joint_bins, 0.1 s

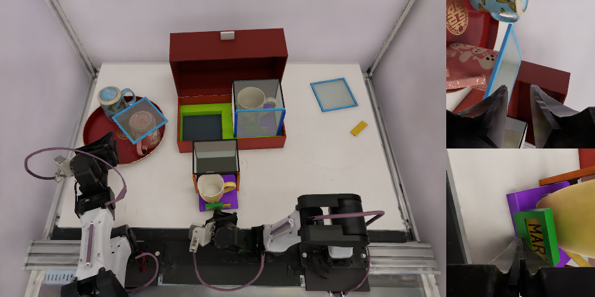R joints 89 103 31 36 37 -30, 125 48 22, 61 63 -47, 69 -14 71, 0. L joints 19 42 18 9 0 -89, 301 367 182, 91 28 -31, 30 9 95, 28. Camera -174 9 981, 49 2 -87, 1 -100 -1

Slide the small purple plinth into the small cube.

123 129 130 130 124 125 0 128 128 128 128 128 128 83
